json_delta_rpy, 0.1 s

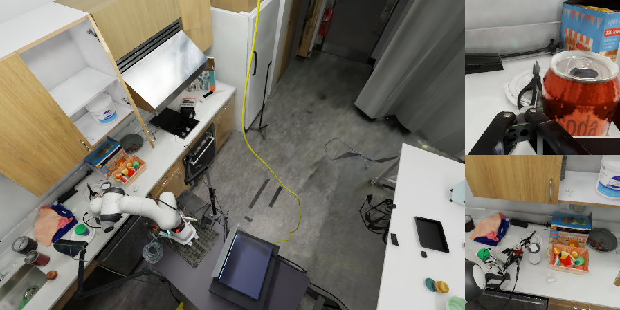R 665 227 111, 94 -28 -21, -28 -96 0, 66. Camera -697 215 1871, 35 -47 -81, -80 -60 0

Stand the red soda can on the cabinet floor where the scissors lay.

{"arm": {"grip": 0.75}}
